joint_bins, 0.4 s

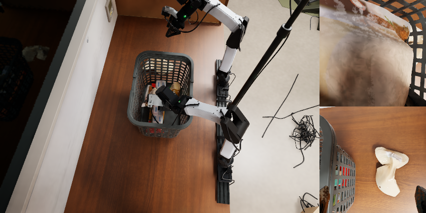R joints -22 92 111 -78 -21 -15, 361 -333 345, 58 15 -80, 3 -99 -17, 83. L joints -30 97 70 -24 17 -45, 365 -18 165, 37 -57 -74, 3 -79 62, 61. Camera 324 595 1235, 3 -47 -88, -99 -11 2

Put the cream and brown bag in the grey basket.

128 128 128 128 128 128 222 128 128 128 128 128 128 153
